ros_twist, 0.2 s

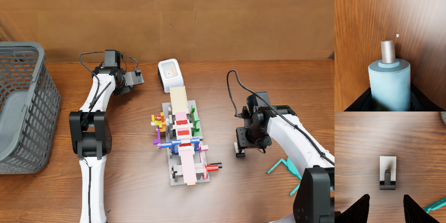R 311 -237 85, 8 0 -100, 2 -100 0, 41. L 619 227 24, 46 -5 -89, -86 -26 -43, 38. Camera 20 36 866, 48 0 -88, -2 -100 -1

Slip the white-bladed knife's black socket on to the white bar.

right_twist: {linear: {x: 0.024, y: 0.003, z: -0.086}, angular: {x: 0.00, y: -0.06, z: -0.01}}
right_gripper: {position: 0.040}
left_twist: {linear: {x: 0.000, y: 0.000, z: 0.000}, angular: {x: 0.00, y: 0.00, z: 0.00}}
left_gripper: {position: 0.034}
